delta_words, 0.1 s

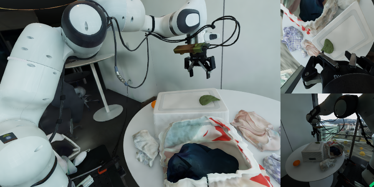R 255 264 674, 2 100 -4, -59 4 81, 88. Camera 556, -8 40 92, 98 20 0

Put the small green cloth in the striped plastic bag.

R right 13 down 15 away 19 tipaway 2 ccw 4 tipleft 2 close 1
